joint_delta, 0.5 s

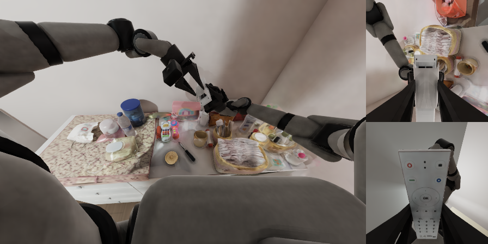R joints -39 43 -47 -94 111 58 -81, 427 -15 401, -17 68 71, 0 72 -69, 37. L joints -80 57 -62 -103 14 -61 -58, 380 13 429, -20 -67 -71, -1 73 -69, 30. Torso joints 704. Base. Camera 65 60 604, 70 0 -72, 0 -100 1

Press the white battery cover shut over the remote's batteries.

R500500500500500500500463 L505498499488484507517496 B500500500
